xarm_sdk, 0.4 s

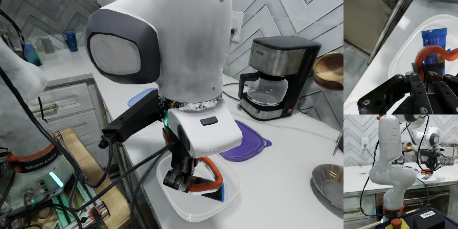R 208 -446 66, -1 0 -100, 93 36 -1, 8. Camera 39 -600 398, 55 61 -57, 74 -67 -2
arm.set_servo_cartesian([208.4, -446.0, 65.6, -179.5, 0.1, 110.9])
arm.set_gripper_position(81)

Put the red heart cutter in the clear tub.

arm.set_servo_cartesian([211.5, -446.3, 53.3, -180.0, -0.1, 110.8])
arm.set_gripper_position(0)
